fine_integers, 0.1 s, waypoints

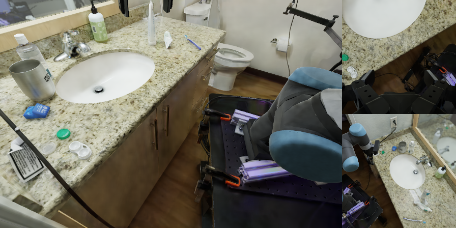R 397 -40 272, 8 -10 -99, -81 -59 0, 85. Camera 297 349 372, 7 -69 -72, -99 -13 4
39711,-4001,27220,27467,-14046,1722,8498

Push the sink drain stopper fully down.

46329,-8149,20220,24928,-17576,3572,8498
